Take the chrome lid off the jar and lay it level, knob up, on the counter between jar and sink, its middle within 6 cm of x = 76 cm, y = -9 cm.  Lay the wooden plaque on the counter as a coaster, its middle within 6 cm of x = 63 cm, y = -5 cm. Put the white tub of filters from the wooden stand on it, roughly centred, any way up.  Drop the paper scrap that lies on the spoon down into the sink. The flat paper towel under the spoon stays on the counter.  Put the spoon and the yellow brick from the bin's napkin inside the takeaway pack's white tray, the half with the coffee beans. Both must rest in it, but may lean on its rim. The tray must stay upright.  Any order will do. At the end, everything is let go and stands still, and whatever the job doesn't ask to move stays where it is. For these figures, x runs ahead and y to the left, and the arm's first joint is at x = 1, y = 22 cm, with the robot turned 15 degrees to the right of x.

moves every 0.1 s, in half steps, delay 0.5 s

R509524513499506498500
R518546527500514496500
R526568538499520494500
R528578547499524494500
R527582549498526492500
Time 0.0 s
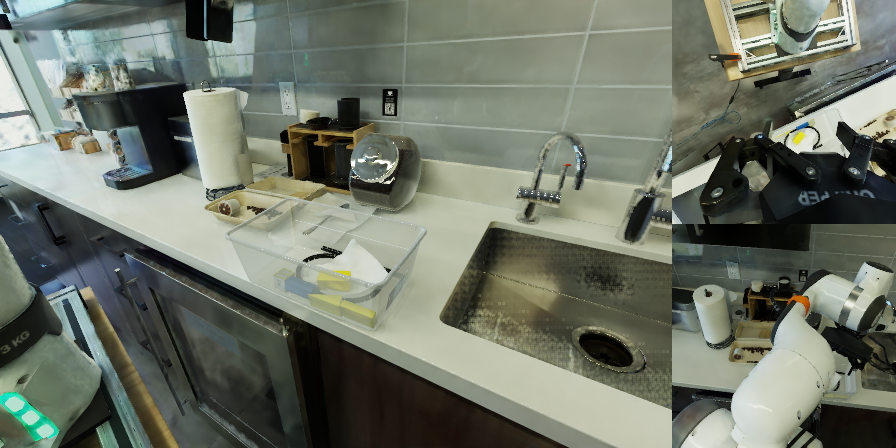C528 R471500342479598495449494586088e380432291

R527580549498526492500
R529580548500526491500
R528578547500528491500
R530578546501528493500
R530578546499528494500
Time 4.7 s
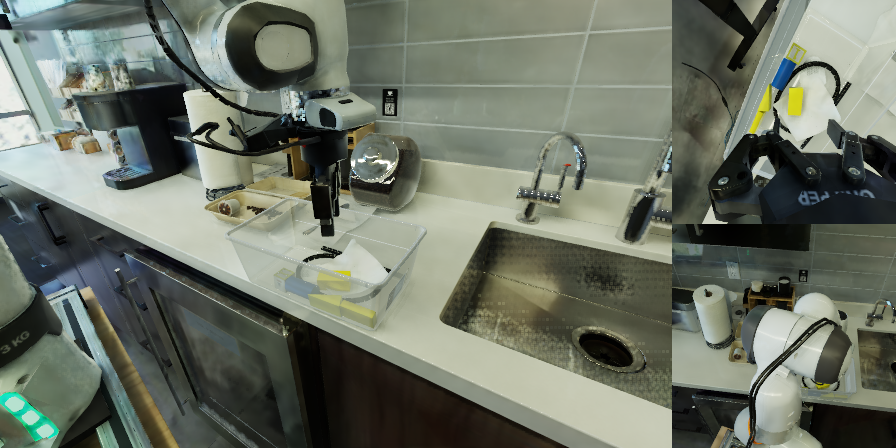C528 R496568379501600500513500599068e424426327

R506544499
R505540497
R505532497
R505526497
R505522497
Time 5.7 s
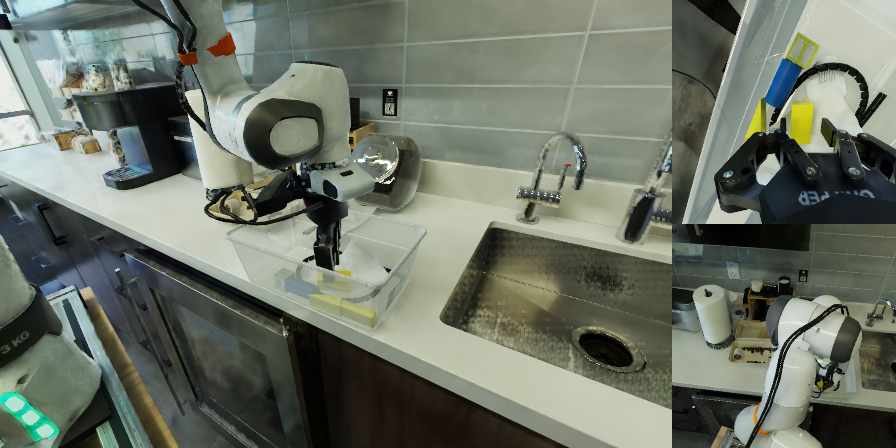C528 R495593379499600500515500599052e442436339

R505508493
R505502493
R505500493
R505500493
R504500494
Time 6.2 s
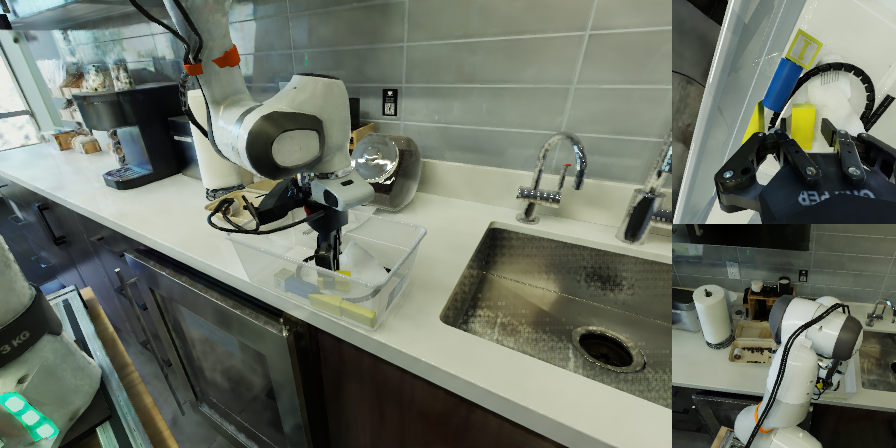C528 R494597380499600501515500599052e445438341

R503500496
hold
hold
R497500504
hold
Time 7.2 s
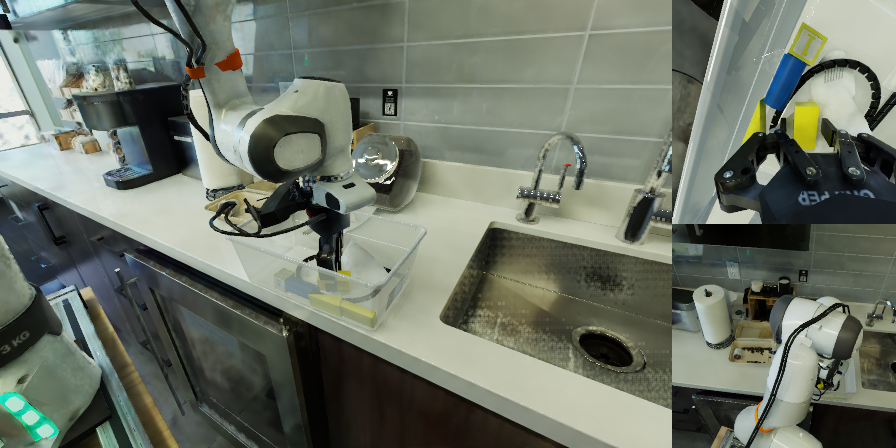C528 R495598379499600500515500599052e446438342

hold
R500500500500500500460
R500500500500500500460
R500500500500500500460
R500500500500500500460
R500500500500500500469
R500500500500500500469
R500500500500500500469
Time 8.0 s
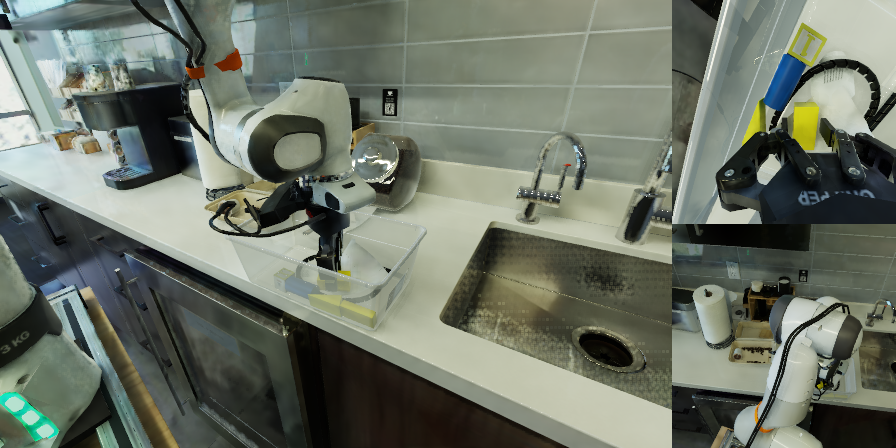C528 R495598379500600500515500599044e446438342

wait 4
R498452501
R498406501
R482374522
R462356539
R440374555
R424400563
R434438542
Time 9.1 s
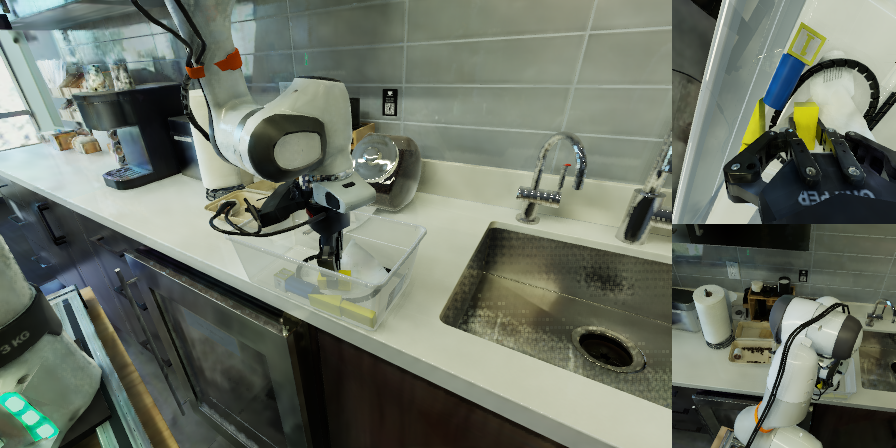C528 R496596379500600500515500599030e444437341

R435456539
R437462540
R450468530
R446462540
R445456547
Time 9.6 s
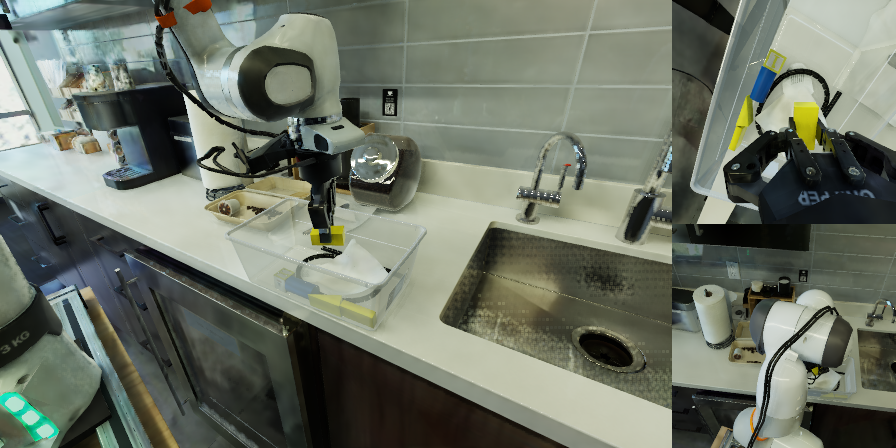C528 R493578388502600501515499599030e432430335

R454460538
R449460546497504504490
R445460552497506504490
R456468538497506504490
R451470545497512504490
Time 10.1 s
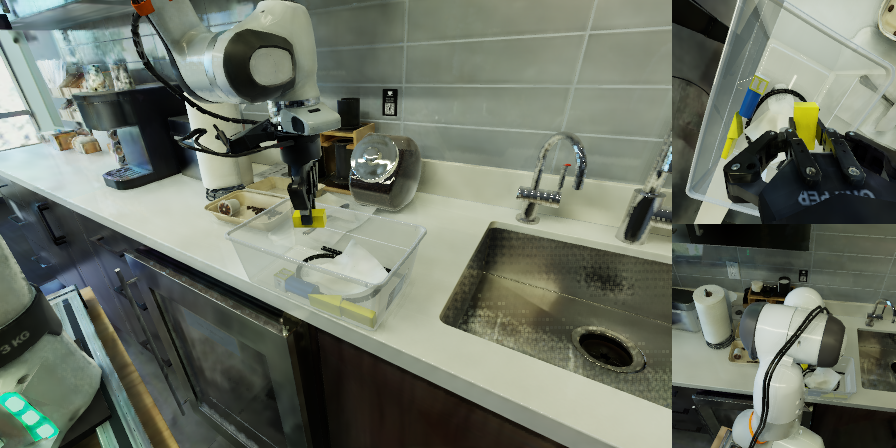C528 R485573397501600501515499599030e427428334

R447472551496518504490
R441476561496526504490
R436480570496530504490
R436490572496534504490
R438500573496534504490
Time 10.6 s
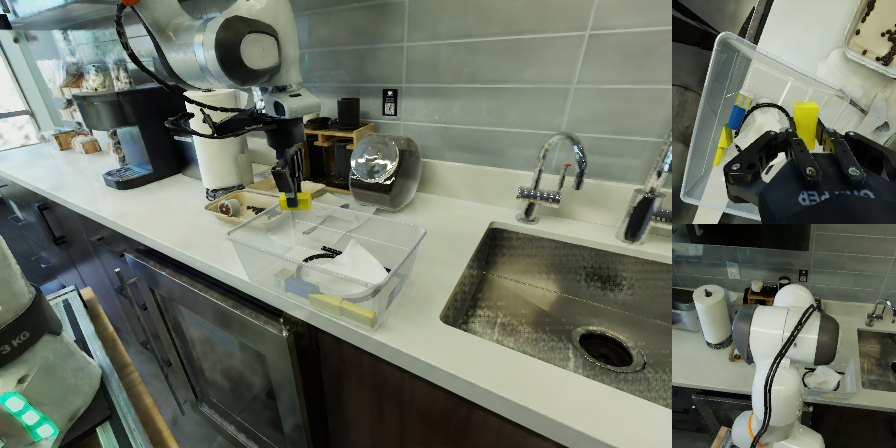C528 R477568408502600502516498599030e423427335

R443512573493532504490
R446520572493528504490
R449530572493520504490
R451538572493514504490
R453544572495508503490
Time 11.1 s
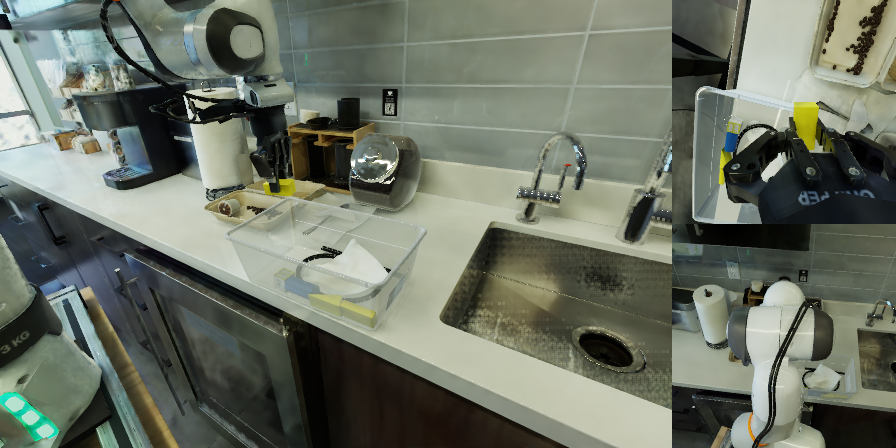C528 R466565421501600503534497594030e422428337

R455550572495504503490
R456552573
R457554575
R458556577
R459556579
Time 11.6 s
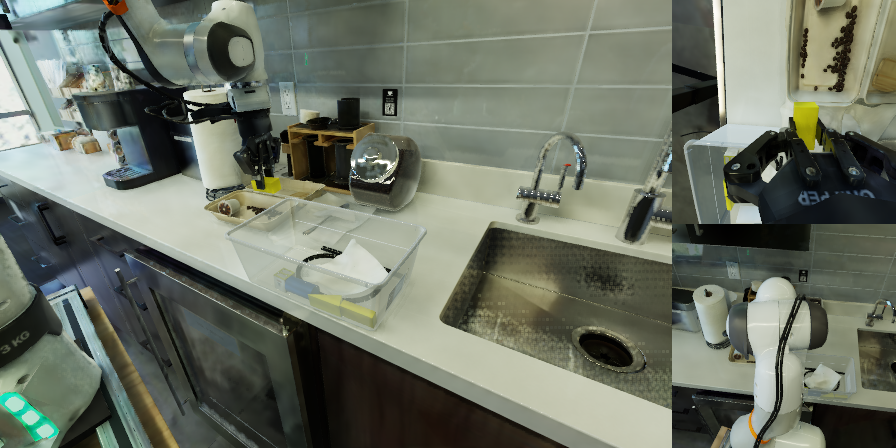C528 R456569435501600502548498588030e424431346

R462564572
R470568564
R481556547
R494556532
R501550520
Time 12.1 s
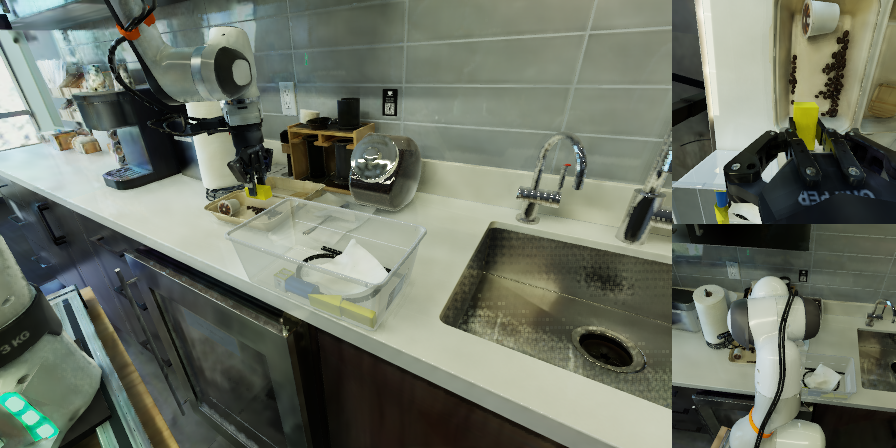C528 R449577445500600500549500587030e427437356

R504546513
R503540510
R500530509
R499524507
R499518503
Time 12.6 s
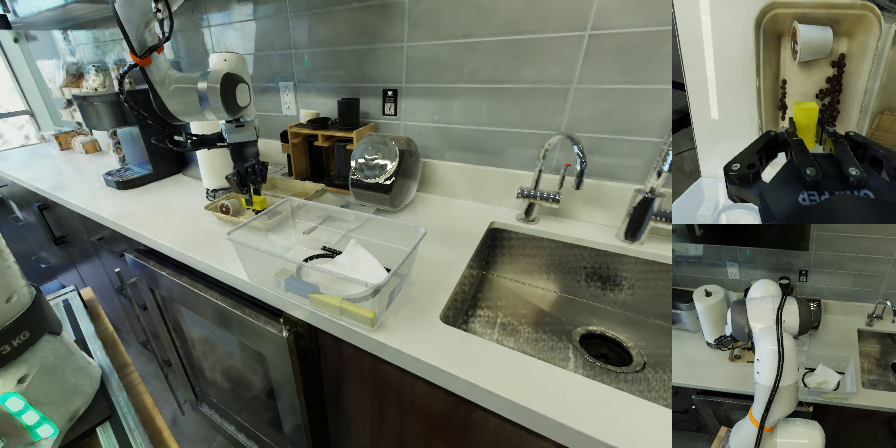C528 R442587455499600500549501587030e429446367

R499516498
R498516496
R497518495
R497514495
R497510495
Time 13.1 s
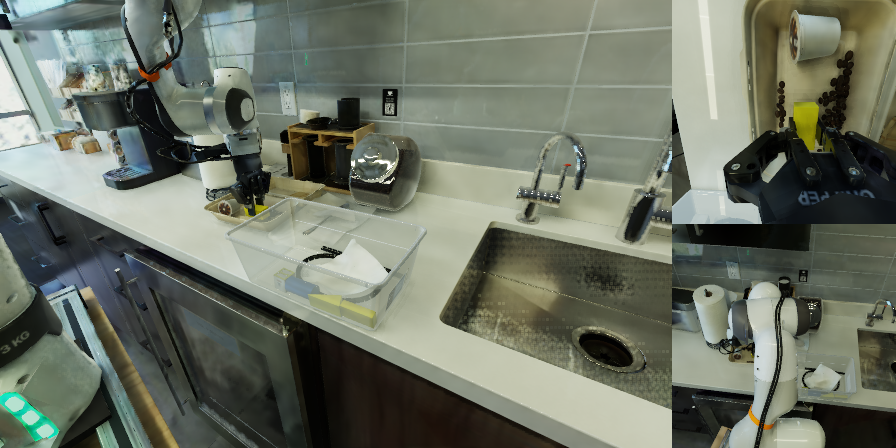C528 R442595456499600500549501587030e430450371

R498504496
hold
hold
hold
hold
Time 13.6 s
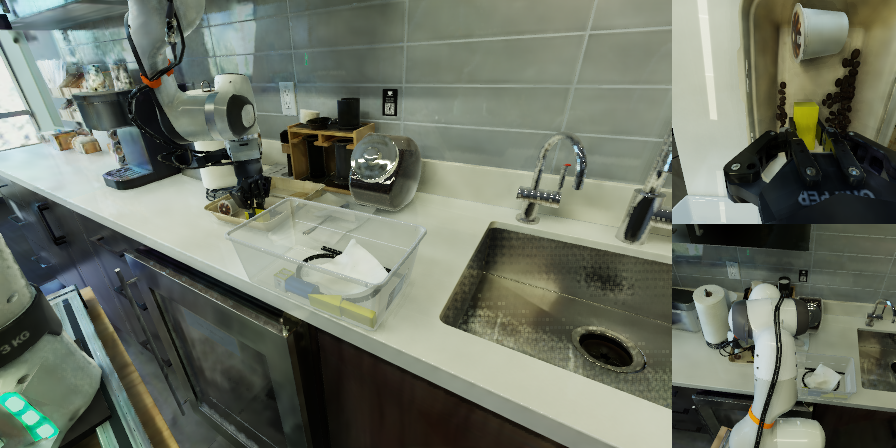C528 R442598455499600500549501587030e430452372

hold
R498500496
R498500496
R498498496
R498498496500500500518
R498498496500500500518
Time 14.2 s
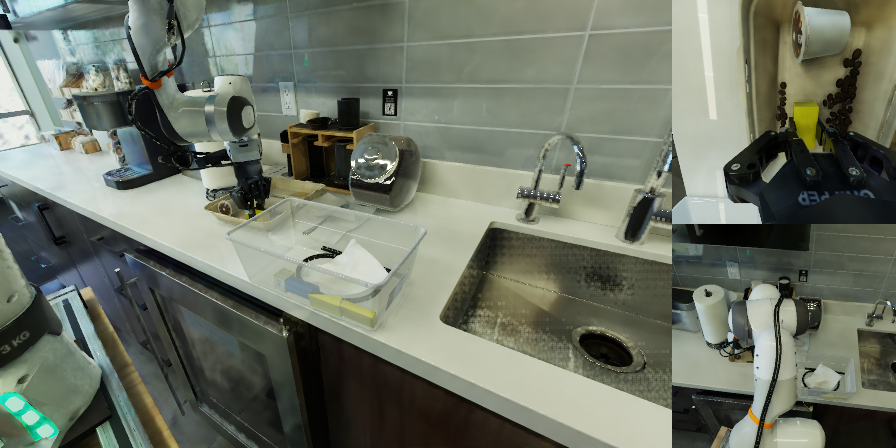C528 R442598455500600500549500587030e430452373

R498496496500500500518
R499494498500500500511
R502446499
R504400500
R530376498496504497500
R550368488491506496500
R569398486488508495508
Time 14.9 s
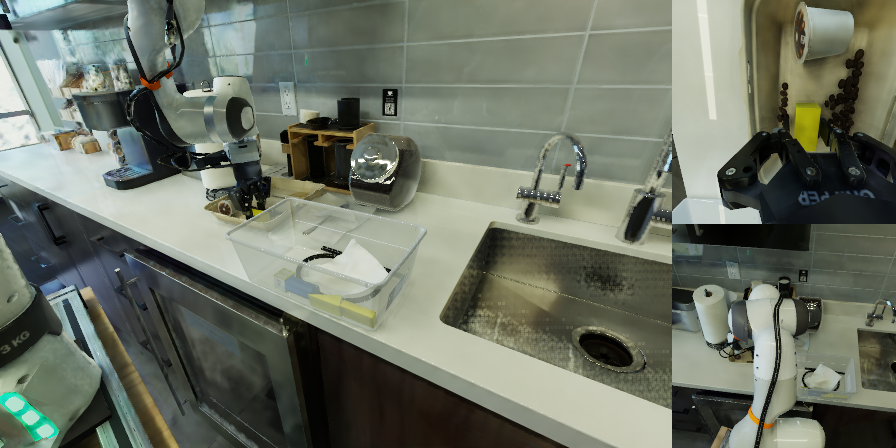C528 R442599455500600500549500587047e430451372

R584432485488510495508
R593464489487512493509
R595482493486510494500
R597488498485510492507
R597490503487510491505
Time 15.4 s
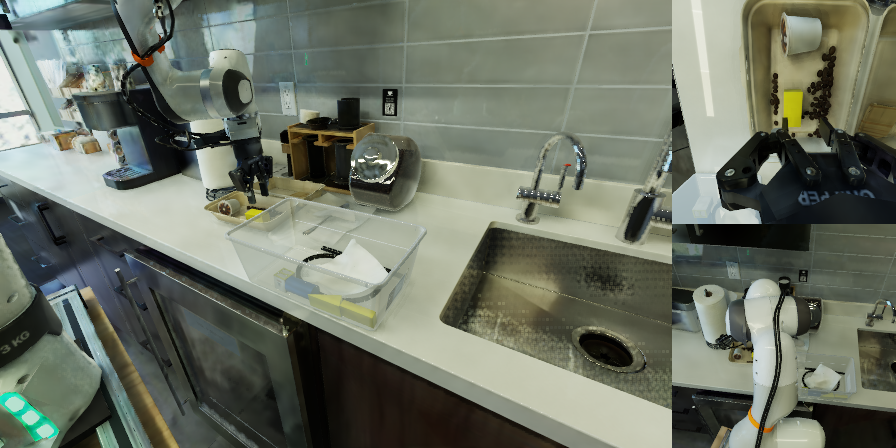C528 R447584456504600501550498587049e428445367

R598494509487510491507
R598496509487510491500
R594498509486510494507
R583498510487510493500
R572500511488508495500
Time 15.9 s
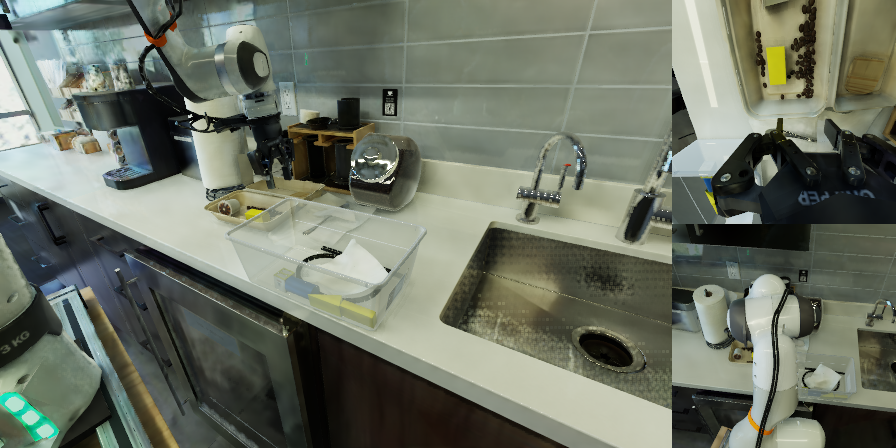C528 R464575454511599495556498583062e428443363

R549504509490506498500
R540506509491504500500
R535506507491504500500
R534504505491504500500
R534504505491504500500
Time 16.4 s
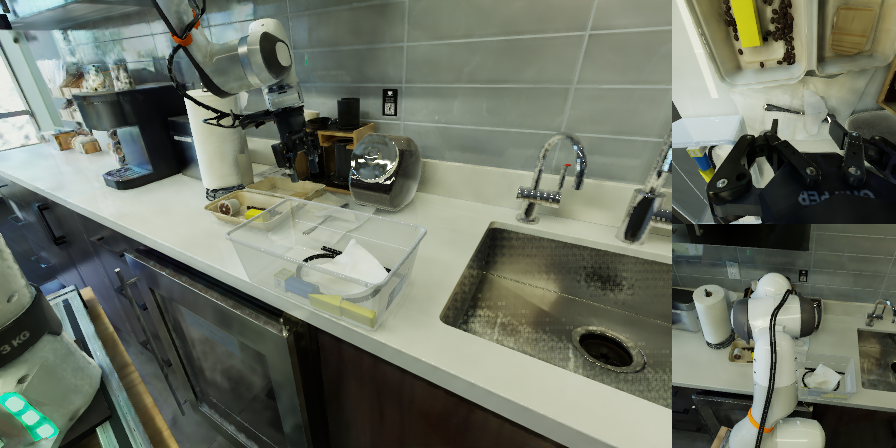C528 R480572453517598490561498580072e431446366

R531504504491504500500
R529506504493504499500
R529506504494502501500
R526506503494502501500
R521506503492502502500
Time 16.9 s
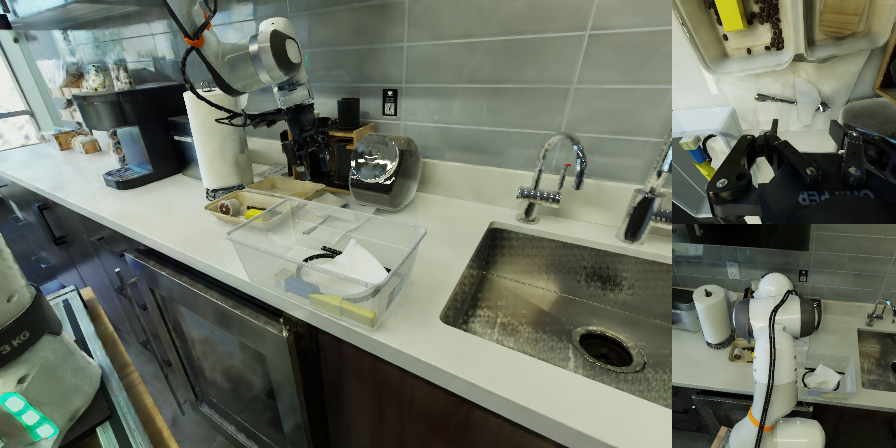C528 R487572454519597487563498578072e432448368

R515508504492502502500
R511508504493500504500
R508510503495500503500
R507508501495500503500
R507508501495500503500
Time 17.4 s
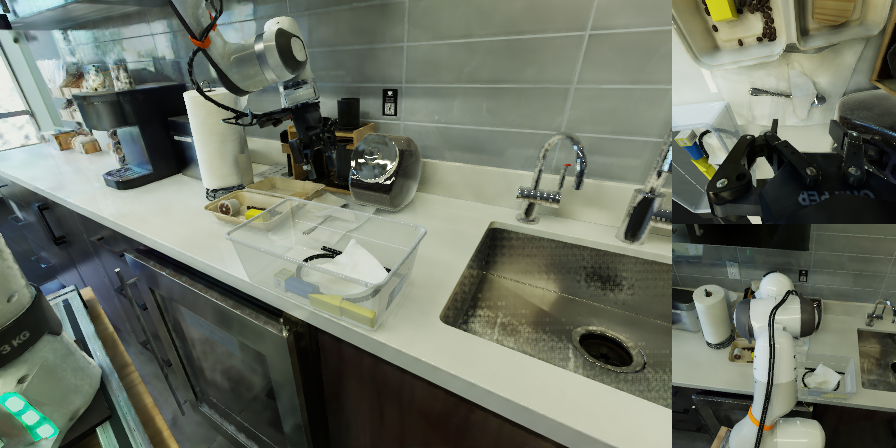C528 R490571454521597486564497577072e433449368

R506508504495500503500
R504506504
R500504504
hold
hold
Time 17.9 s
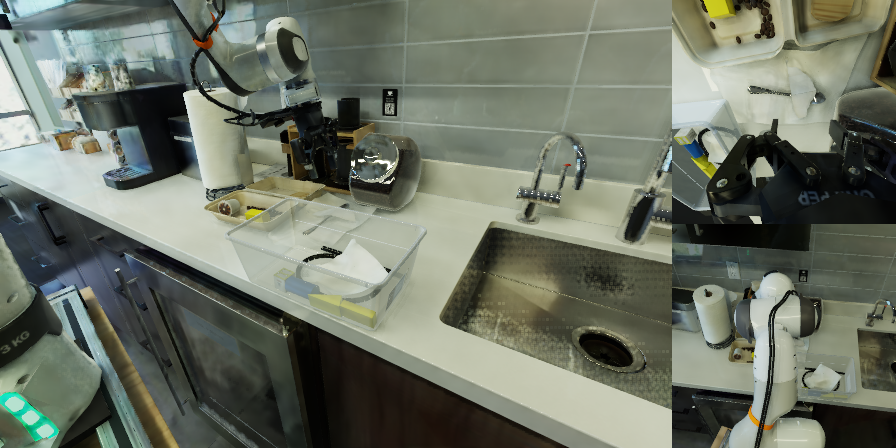C528 R491571454521597485564498577072e433450369

hold
hold
hold
hold
hold
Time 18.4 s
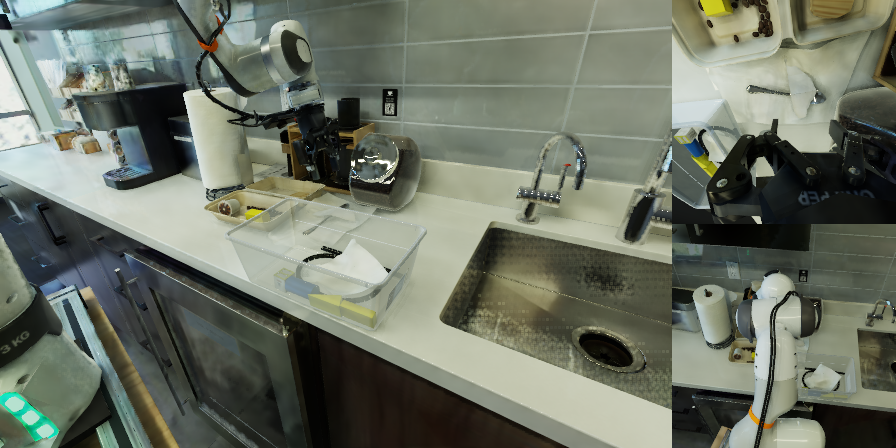C528 R492572455520596483565500576072e435452371

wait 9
R496510506504488509500
R496524518510478515500
R494540528515470521500
R495554538519466524500
R496574538517470521500
R498590537515476517500
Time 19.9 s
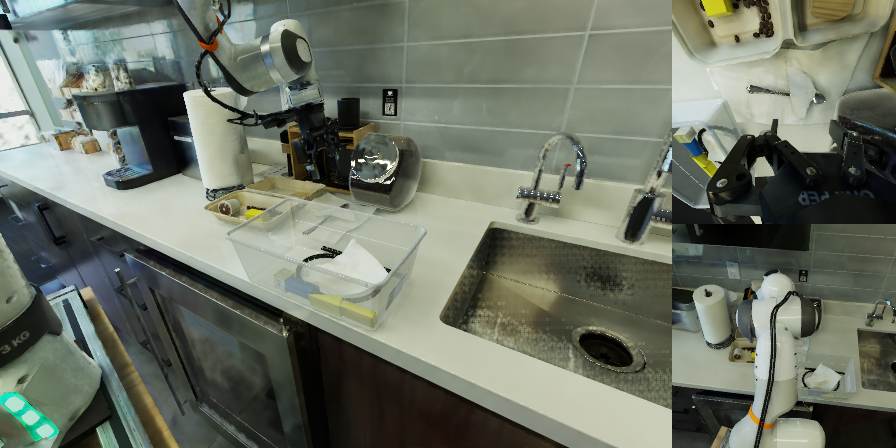C528 R492572455520596483563500577072e435452370

R498602532513486512500
R498600528511494508500
R499580525509498504500
R502568526508500503500
R504556525507500501500
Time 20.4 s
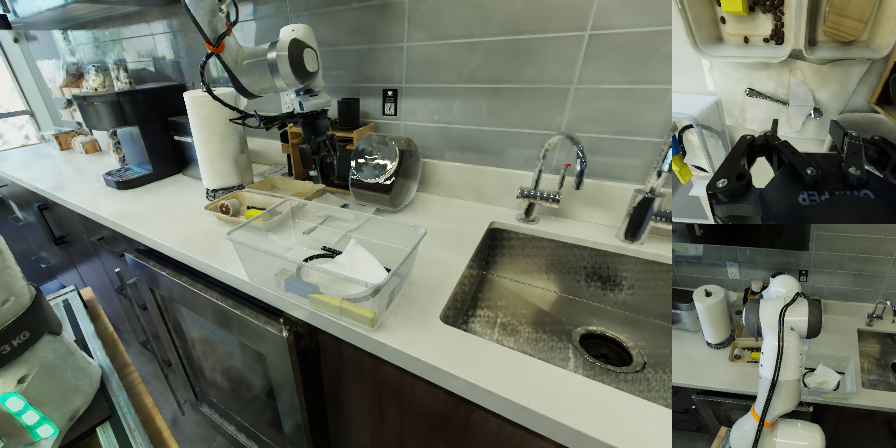C528 R491577457512599491548503588072e439453369

R506552526507502501500
R508548525507502501500
R510544524505502502500
R509542522
R510538520506502499500
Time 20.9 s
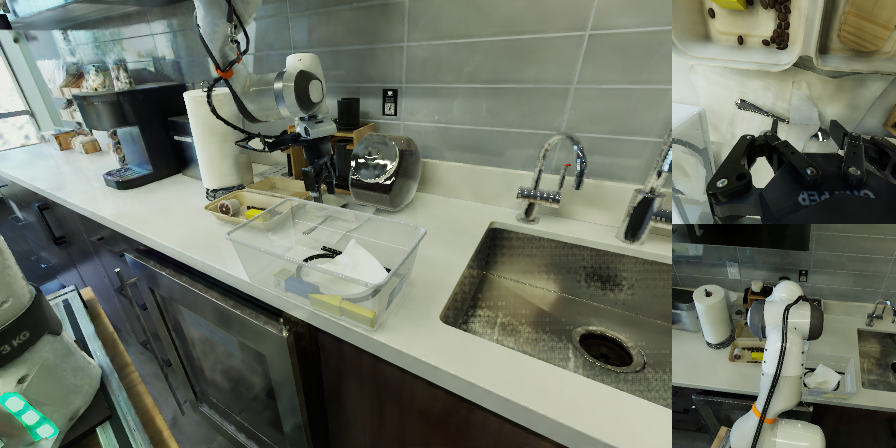C528 R490591457508599493543503590072e443459372

R509538518506502499500
R508538516506502499500
R509534513506502499500
R510528515506502499500
R512524514
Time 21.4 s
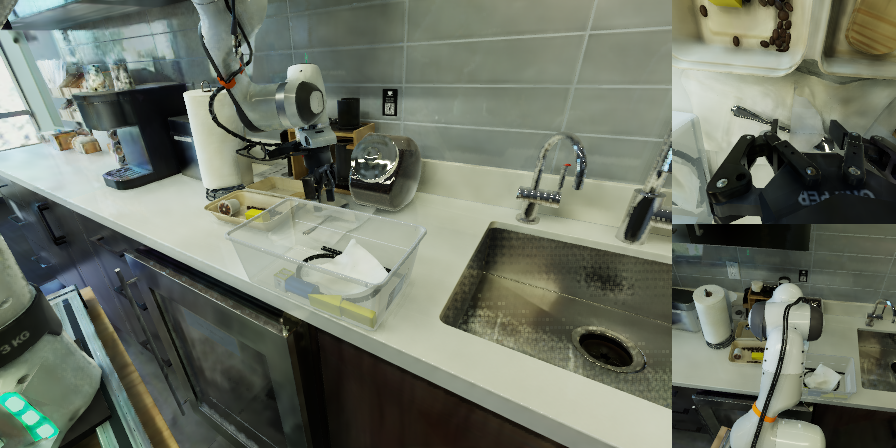C528 R489596458507599493543503590072e444462374

R512520514
R512518514
R512518514
R509518513
R505514511
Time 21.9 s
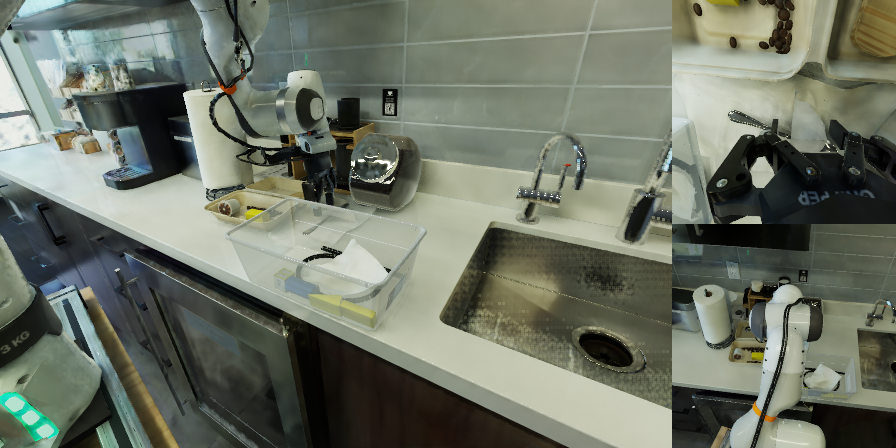C528 R489599458507600494543503590072e444464375

R503508510
R502502508
R500496504
R499496503
R497496499
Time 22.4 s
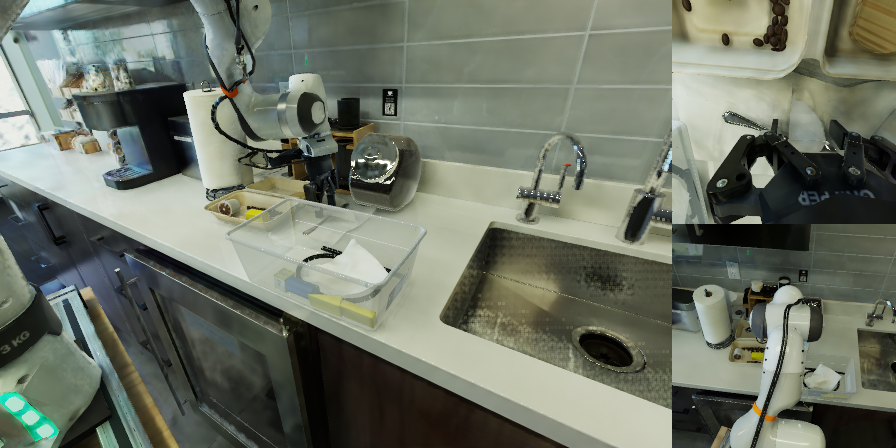C528 R490601458507600496544501590072e445465375

R496498497
R497498495
R499498494
R499498494
R499498494
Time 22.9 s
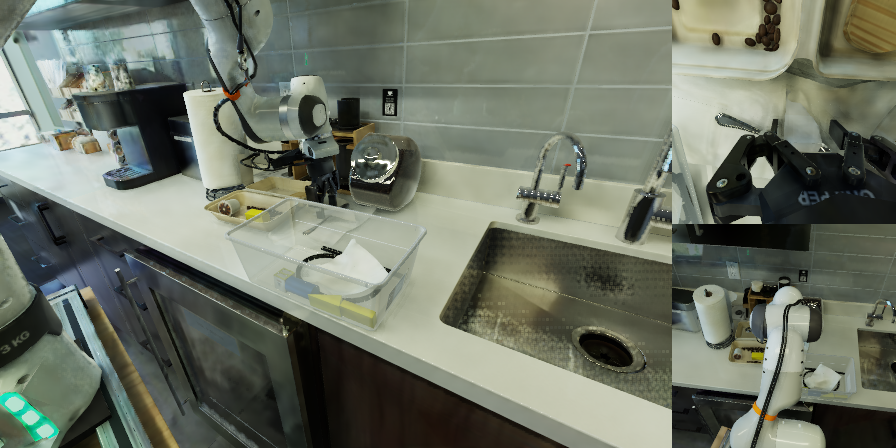C528 R490601460508600497544500590072e445466376

R498498496
R498498496
R498498496
R498498496
R498498496
R498498496
R498498496
R498498496
R498498496
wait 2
R499498498500500500460
R497498499500500500460
R497498499500500500460
R499498498500500500460
R499498498500500500460
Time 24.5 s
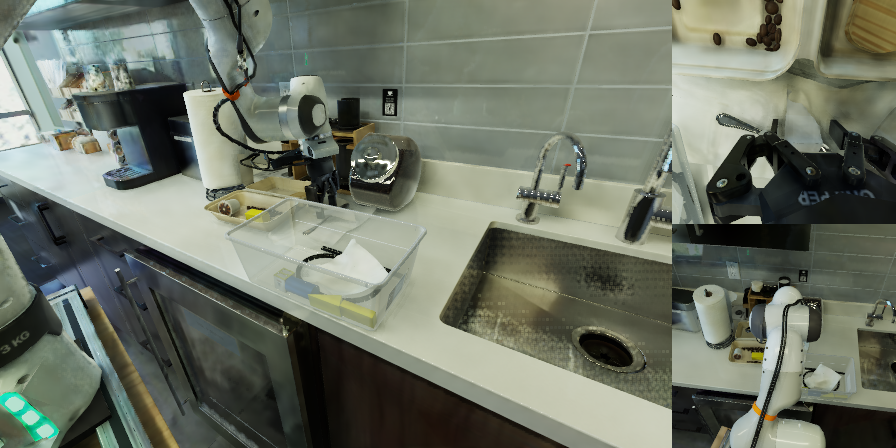C528 R490601460508600496544500590072e445466376

R497500499500500500460
R499500498500500500460
R500500500500500500460
hold
hold
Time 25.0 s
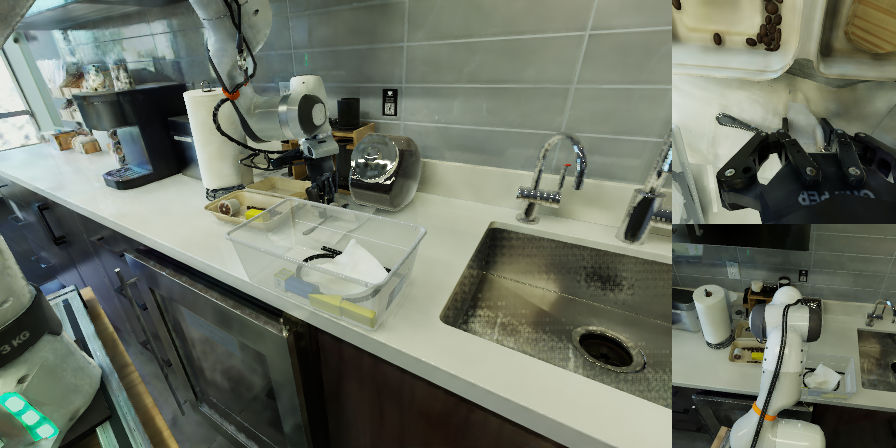C528 R490601460508600496544500590047e444466376

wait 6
R496452502
R493406499
R490368485
R486346467
R486362436
R487386411
R500422397
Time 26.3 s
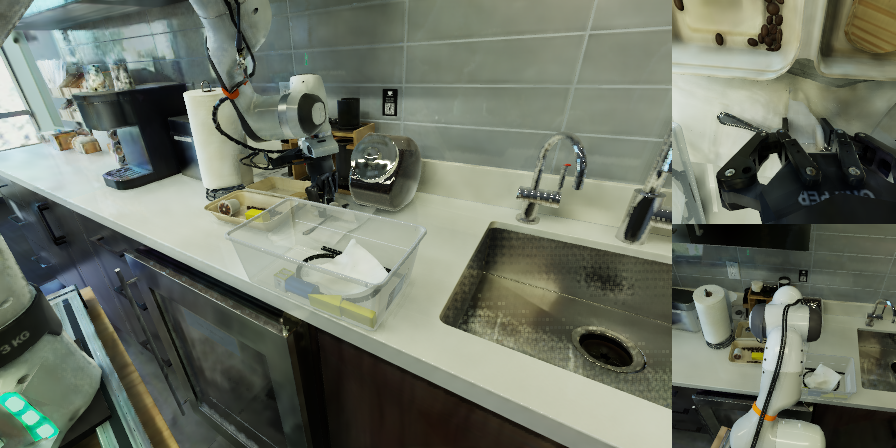C528 R490599460508600496544500590047e444464375

R516446394
R516472420
R533482432
R547490443
R564494445
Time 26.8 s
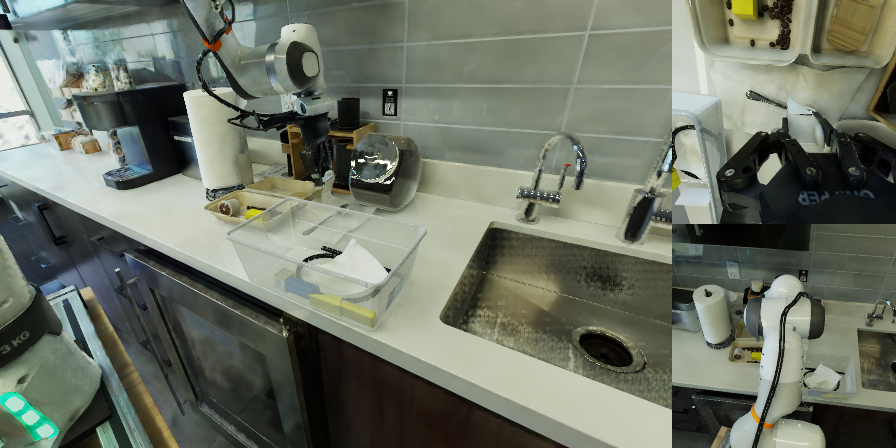C528 R490575454508600496544500590047e439449365

R577496448
R583498452
R584498454
R586500457505498497490
R588502461505496497490
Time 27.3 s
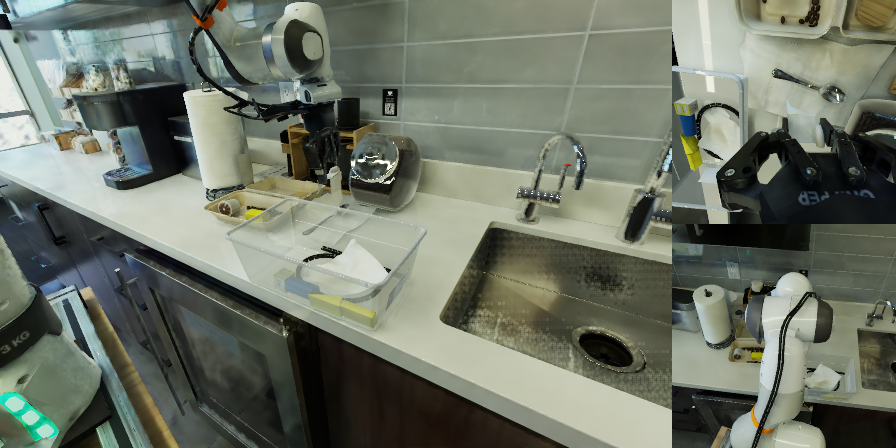C528 R495569439507600494544502590047e437441356

R589504464506494499490
R593508467506492499490
R598512471506492499490
R601518474506490499490
R602524476506488499490
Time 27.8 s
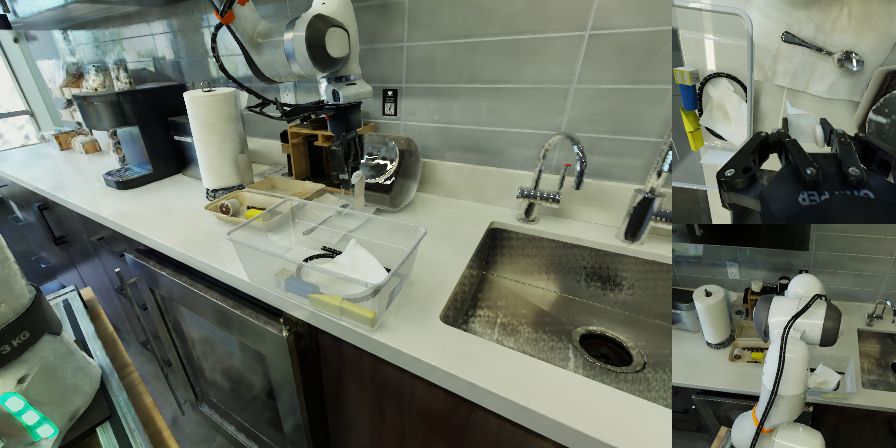C528 R508569427506600493544503590047e441441352

R605530477504488500490
R606534479504486500490
R607534478504486500490
R607536478504484500490
R607534478504484500490
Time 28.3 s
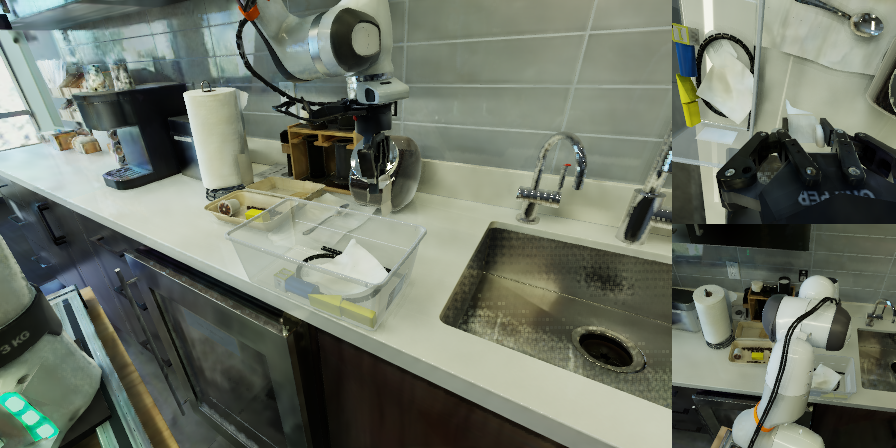C528 R522568417505600495540503592047e445442349

R606534476503484501490
R606534476503486501490
R606534474504486503490
R605534472502486504490
R604534471502484504490
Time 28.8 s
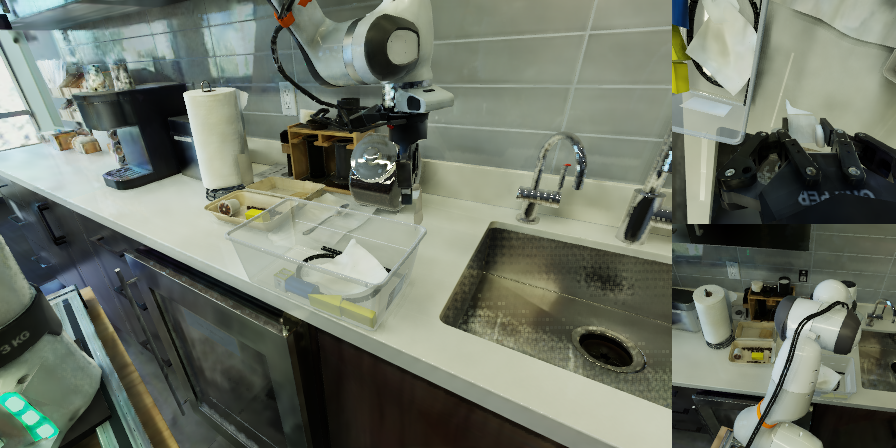C528 R537571409505600496532502595047e453446348

R605536472502484504490
R605536472502484504490
R603538473504486503490
R606538474504486504490
R605538472504486504490
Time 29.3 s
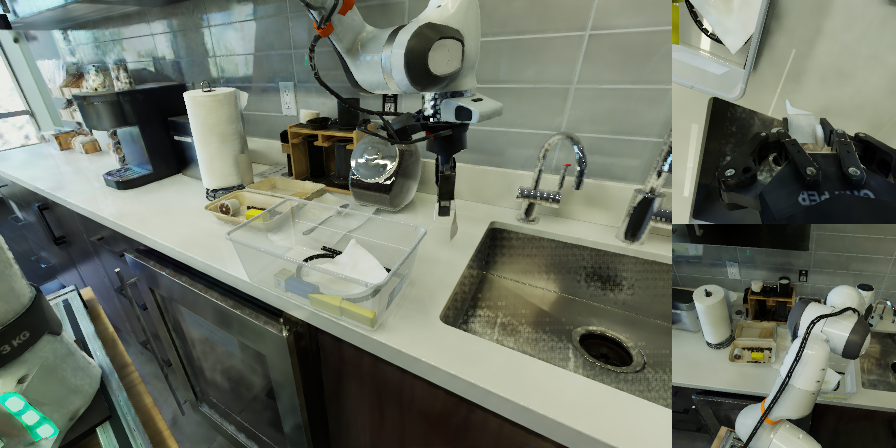C528 R553575401504600498523501597047e461453347

R601536474504486504490
R593536480504488503490
R582534486504490503490
R561530496503492501490
R553526498503494501490
